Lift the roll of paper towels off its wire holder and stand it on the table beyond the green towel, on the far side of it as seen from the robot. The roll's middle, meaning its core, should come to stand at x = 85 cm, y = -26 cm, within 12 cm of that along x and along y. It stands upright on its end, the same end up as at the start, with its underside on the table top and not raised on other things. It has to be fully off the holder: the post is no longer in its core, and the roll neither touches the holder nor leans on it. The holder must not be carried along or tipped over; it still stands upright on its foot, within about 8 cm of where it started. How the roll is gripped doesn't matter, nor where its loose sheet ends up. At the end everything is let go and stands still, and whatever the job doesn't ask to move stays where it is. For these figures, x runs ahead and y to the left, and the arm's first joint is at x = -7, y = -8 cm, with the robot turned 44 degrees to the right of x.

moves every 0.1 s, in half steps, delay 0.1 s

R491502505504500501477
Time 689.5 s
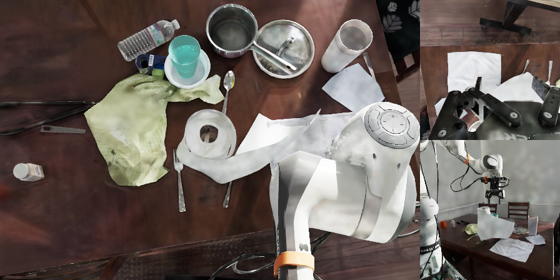C581 R556708257503598482401500486084e527614155

R481502507509500502477
R455506519518498503479
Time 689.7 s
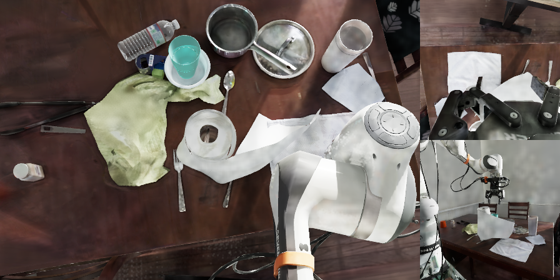C581 R556708257503599483401500485068e527614155

R430508526529498506489
R409508530536496509500
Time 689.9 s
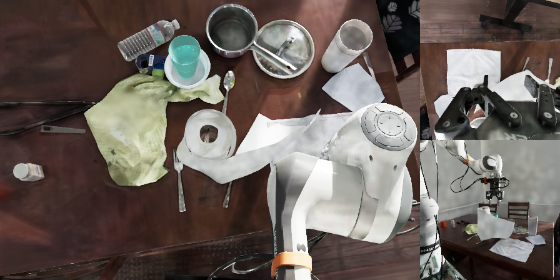C581 R553709260502599487401500484061e526614154

R400508528540498507500
R405504523538500508500
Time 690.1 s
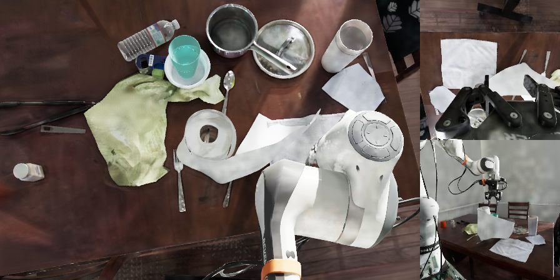C581 R546710263500600496402500482062e526614151

R404504521538500508500
R406506520540500509500
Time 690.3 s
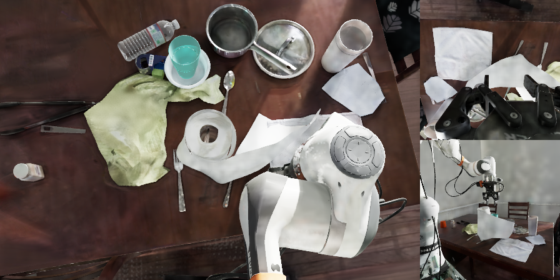C581 R540711266499600505402500481062e525614147

R408506522538500510500
R408508520538500510500
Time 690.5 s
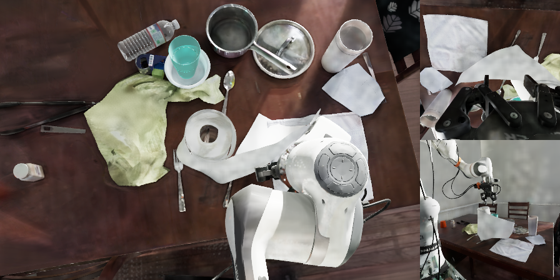C581 R533712269497599515402500480062e525614144

R407506522540500509500
R410506521538500510500
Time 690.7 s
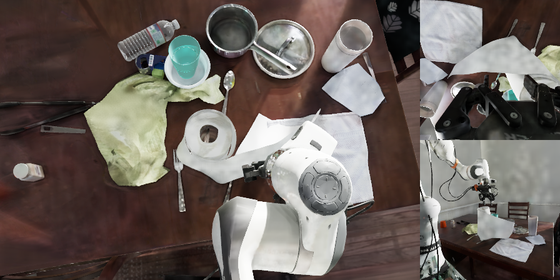C581 R526712271495597524402500479062e525614142

R408506522538500510500
R409504524538500510500
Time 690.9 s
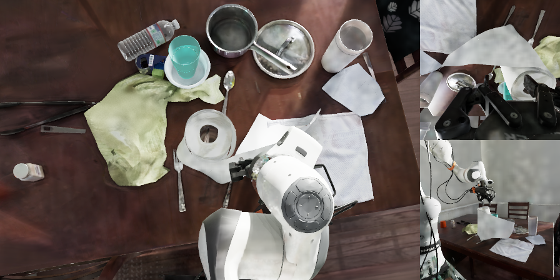C581 R520713274492594533402500478062e525614140

R411504523536500511500
R409504524536500511500
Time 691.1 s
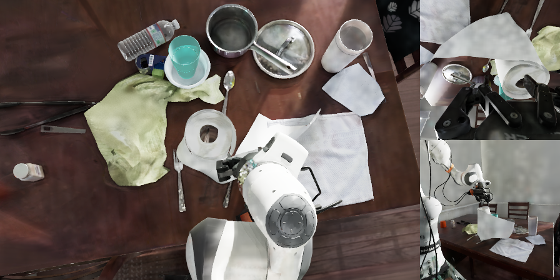C581 R513714277490590542403500477062e525614140

R413506525536498511500
R420508525532500510500
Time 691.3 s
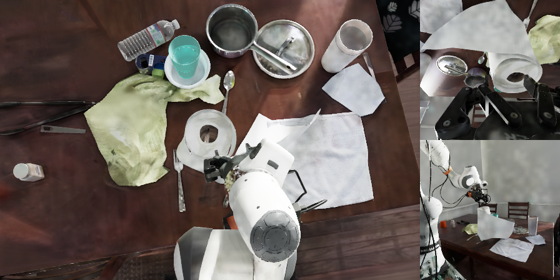C581 R506714279488585551403501476062e525614141

R441510519523500508500
R451510518516502506500
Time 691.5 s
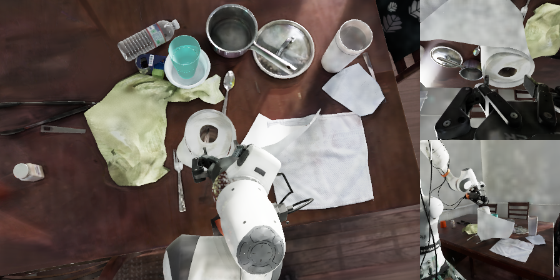C581 R501715280486581556403501475062e525614143

R459506518512502505500
R461504517507502504500
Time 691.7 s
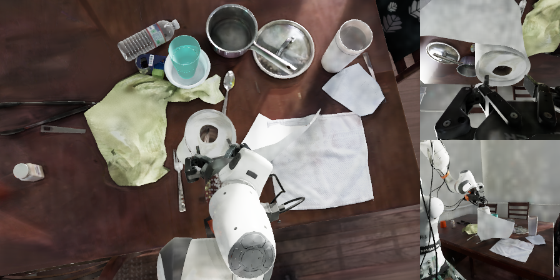C581 R497715281486579559403501475062e524614145

R465502516505502505500
R469500515505502503500
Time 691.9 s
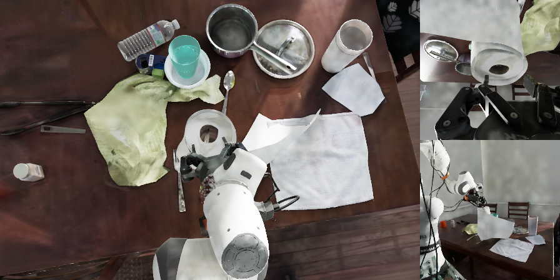C581 R495716282485579560403501475062e524614147

R473498516505502503500
R476498517
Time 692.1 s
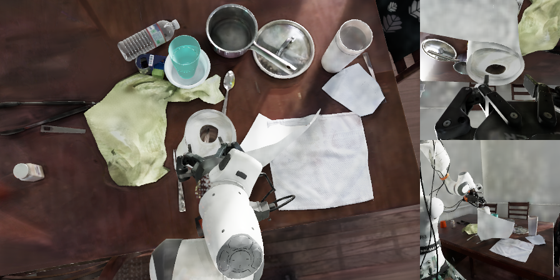C581 R494716282485578560403501474062e523614147

R478498519
R481498522
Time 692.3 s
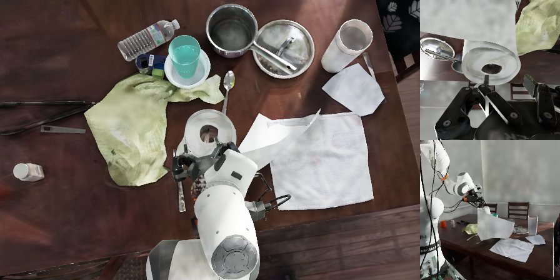C581 R492716282485578561403501474062e523614148

R485498521
R491496519
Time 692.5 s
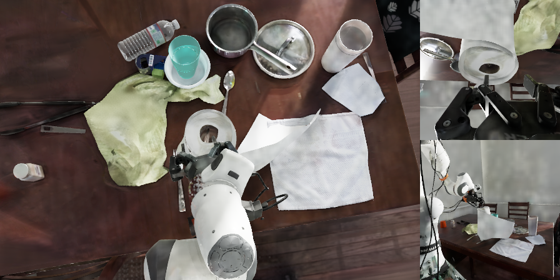C581 R491717282485578561403501474062e522614149

R494496516
R498494515
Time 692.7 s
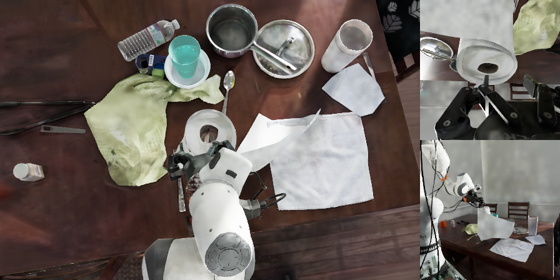C581 R490717283485578561403501474062e521614149

R498494513
R498494513
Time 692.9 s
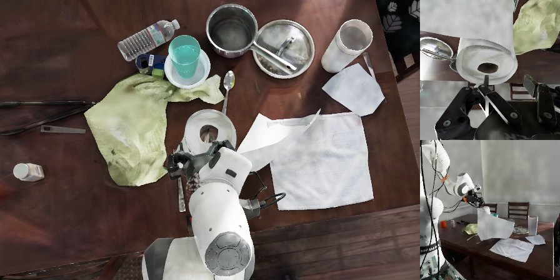C581 R490716283485578561403501475062e521614149

R497496511
R498498509
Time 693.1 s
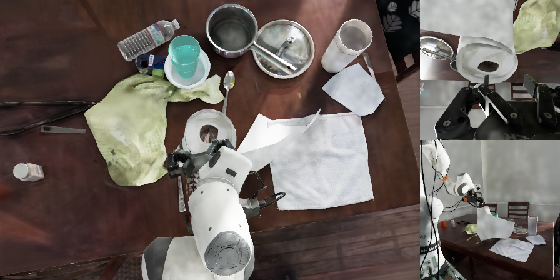C581 R490716284485577561403500476062e521614150

R499500504
hold
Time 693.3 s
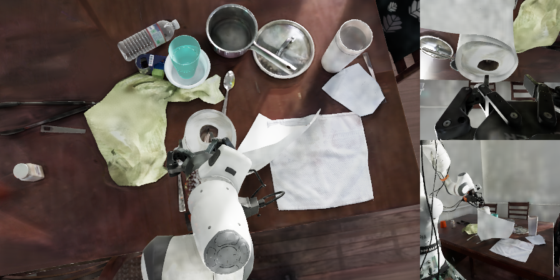C581 R490716284485577561403500476062e521614150

hold
hold
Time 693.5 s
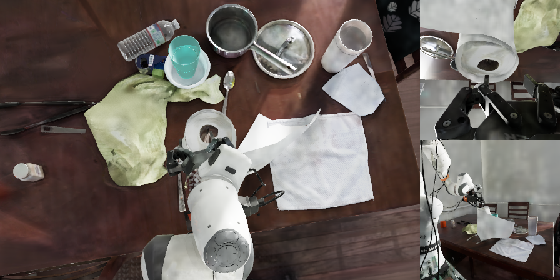C581 R490716285485577561403500476062e521614151

hold
R501506498500492500500
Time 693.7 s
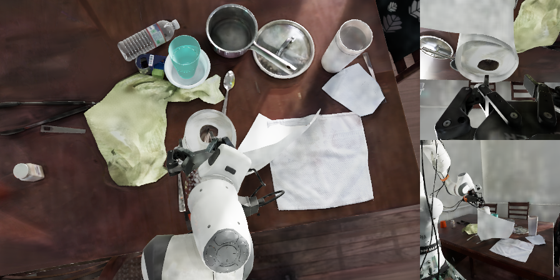C581 R490716285485577561403500476062e521614151

R501510498501486502500
R501518498500478500500
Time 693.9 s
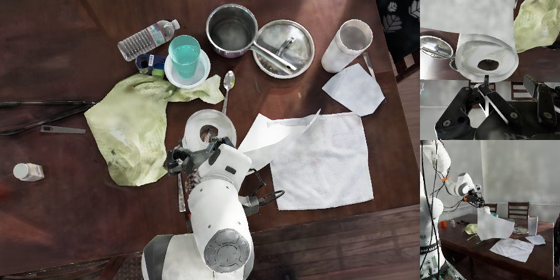C581 R490716285483577561404500473062e524614152

R499522498500474500500
R497522497500476500500
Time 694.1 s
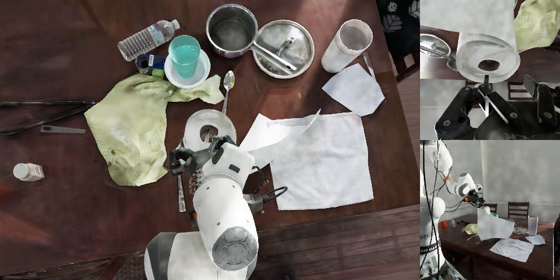C581 R491717285480577560405500469062e526614153

R495522497500476500500
R493520498500476500500
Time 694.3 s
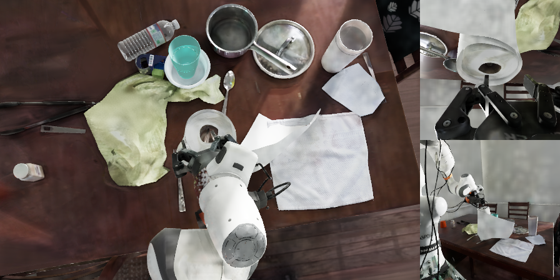C581 R491719285477577559406499465062e530614155

R493518498500478500500
R491516498500484500500
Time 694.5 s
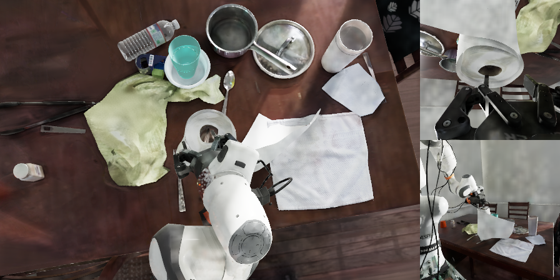C581 R491721285475577558408500460062e532614158

R491516498500490500500
R491514496500492500500
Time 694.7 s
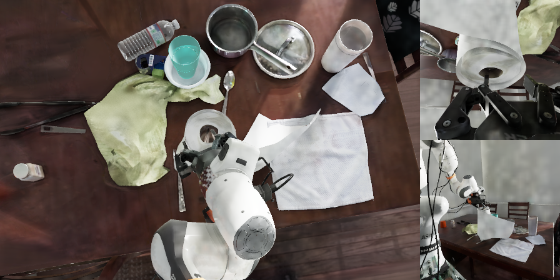C581 R491722285474578557409500459062e534615159

R491516498502494499500
R494520500
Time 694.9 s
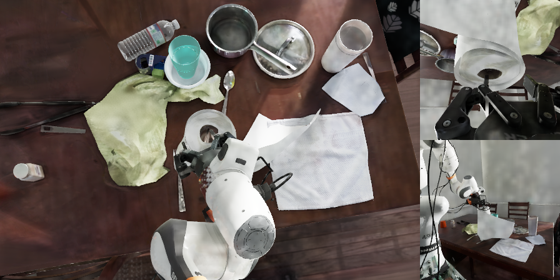C581 R490722285473577557409499458062e534615160

R494520502
R496524501
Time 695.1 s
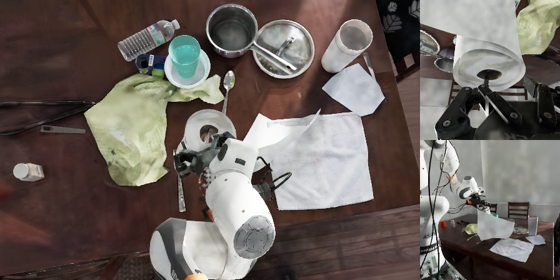C581 R490724286473577558409499458062e535615162

R496524501
R496522501
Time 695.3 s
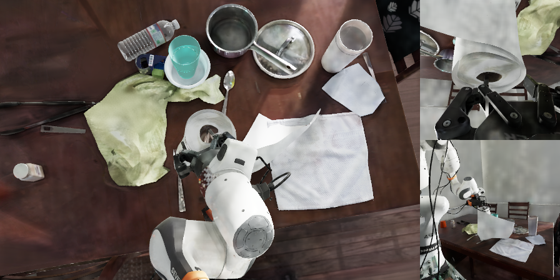C581 R490725286473577558409499458062e535615163

R494520502
R494520502
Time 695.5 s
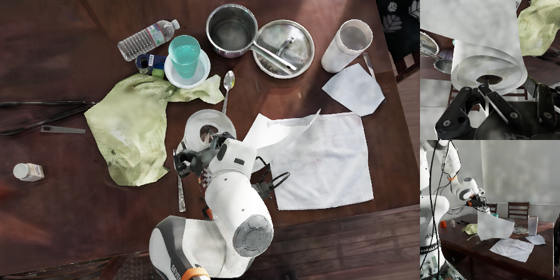C581 R490726286473577558409499458062e535616164

R496516501
R498512499
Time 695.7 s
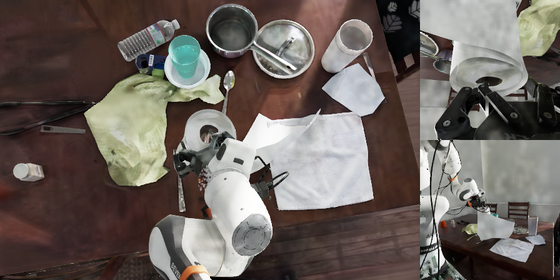C581 R489727287473577558409499458062e536616166

R498508499
R499506498
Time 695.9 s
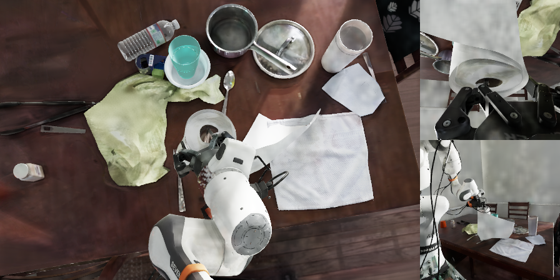C581 R489727287473577558409500458062e536616166

R499506498
R499508496
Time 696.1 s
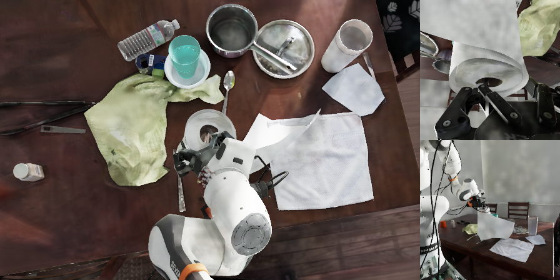C581 R490727287473577558409500458062e536616166

R497506497
R497504497
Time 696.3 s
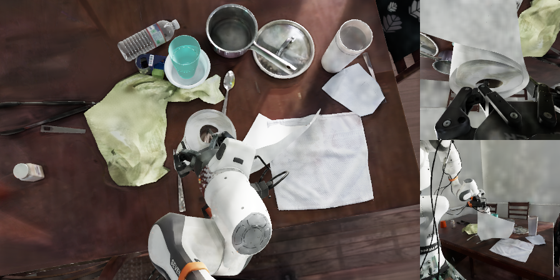C581 R489728286473577557410500457062e536616166

hold
hold
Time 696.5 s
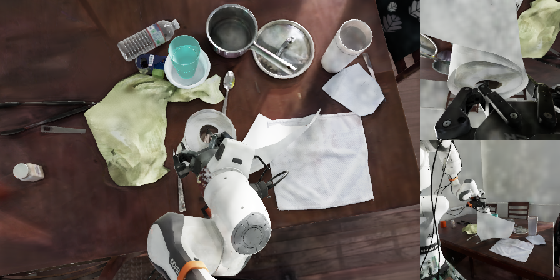C581 R489728286472577557410500456062e536616167

hold
hold
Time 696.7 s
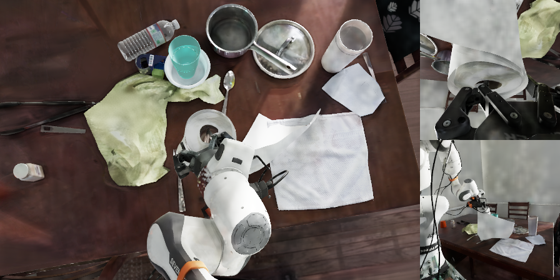C581 R489728286472577557410500456062e536616167

R500498500499500502460
R500498500499500502460
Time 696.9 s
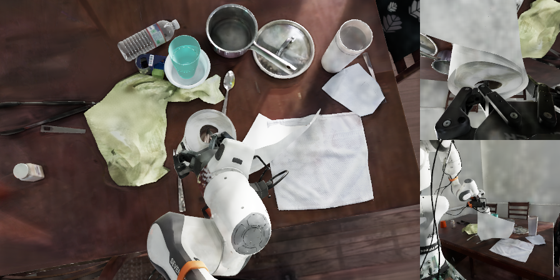C581 R489728286473577557410500456055e536616167

R500498500499500502460
R498500499499500502460
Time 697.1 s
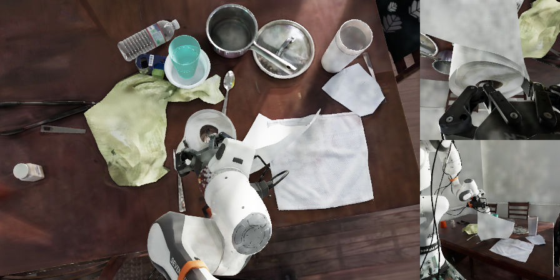C581 R490728287473577558410500457037e536616167

R497500497498498501460
R497502497498498501467
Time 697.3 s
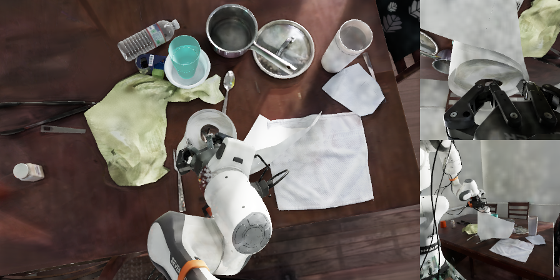C581 R489728287472577558410500456032e536616167

R499502496498500501467
R499502496498500501467
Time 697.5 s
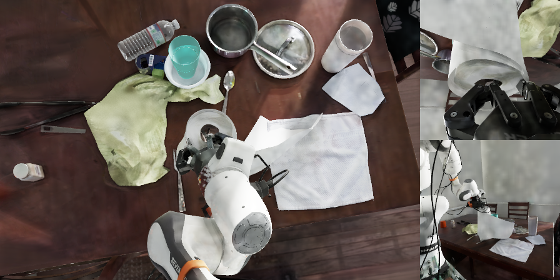C581 R489728287472577558410500456032e536616167

R499502496
R499502496
R499502496
R499502496
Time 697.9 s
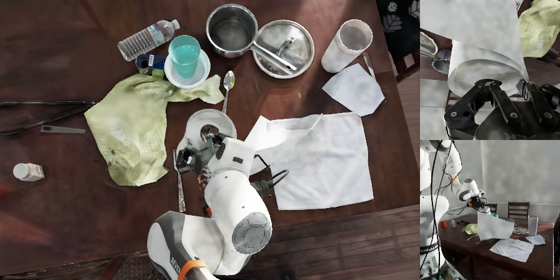C581 R489728287472577557410500456032e536616167

R499494496
R499486496
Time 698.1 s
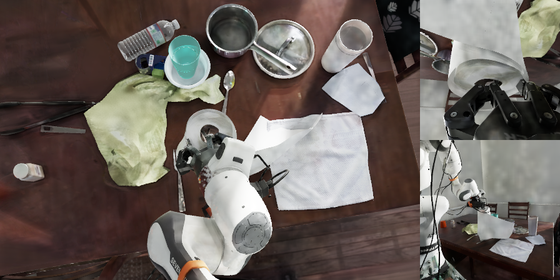C581 R489728286472577557410500456032e536616166

R500464500
R503444503
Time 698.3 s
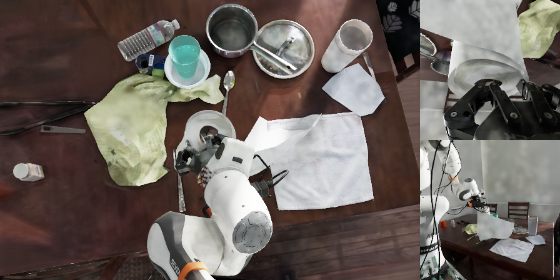C581 R489727286472578556411500455032e535615164

R504414507
R505392509
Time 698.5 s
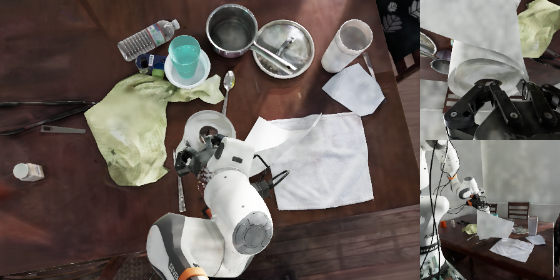C581 R489721285472578555411500455032e533615159

R505364509
R506346507
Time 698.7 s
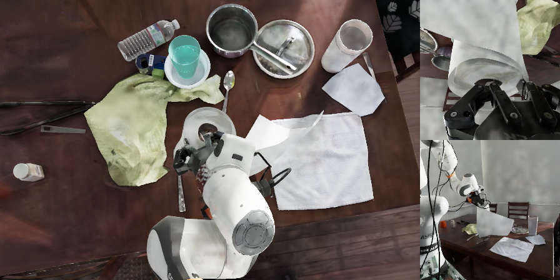C581 R489712286472578555411500455032e533614152

R507334504
R507330502
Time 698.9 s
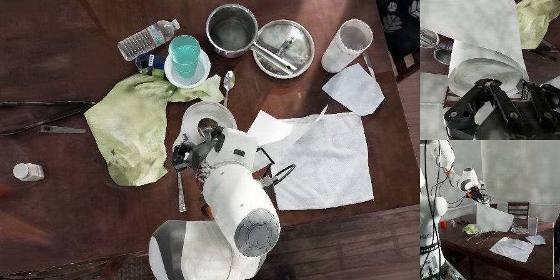C581 R489703286471578556411500455032e533614147

R507330502
R505334503
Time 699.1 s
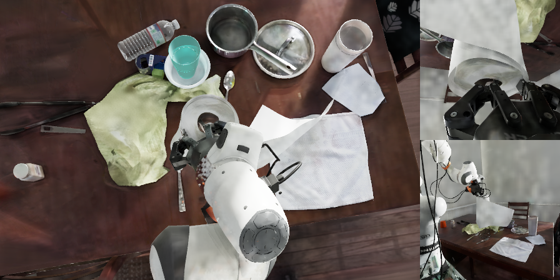C581 R489690286471578556411499454032e534615140

R505338505
R505342509
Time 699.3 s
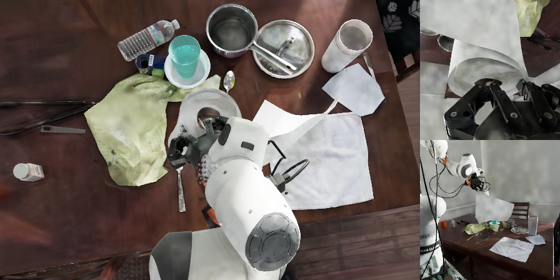C581 R489677285470577556411499454032e535616135

R506362513
R504378515499506498490
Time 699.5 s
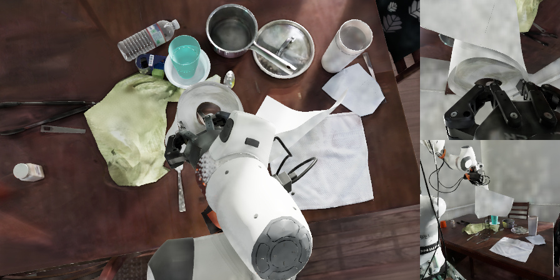C581 R489663284470577556412499453032e535617132

R505414517499506498490
R505440519499508498490
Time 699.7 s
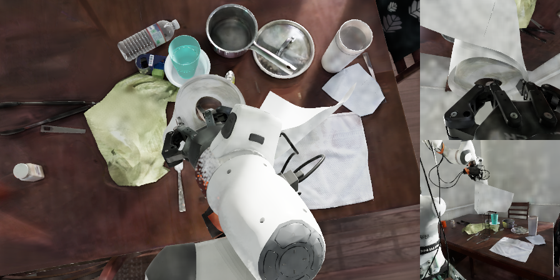C581 R489657284469577556412499453032e535617132

R506468521499508498490
R506486521499508498490
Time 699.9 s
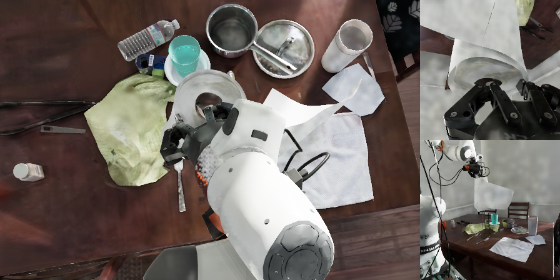C581 R489654284469577556412499453032e535617132

R504496522499508498490
R504500522499508498490
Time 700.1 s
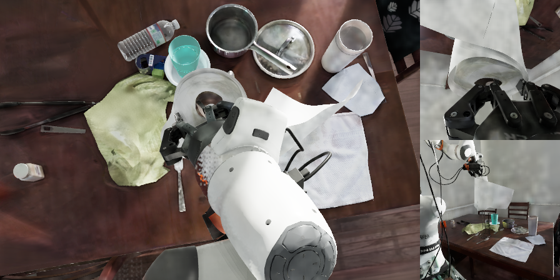C581 R489653284469577556412499453032e535617132

R504500522499508498490
R504500522499508498490
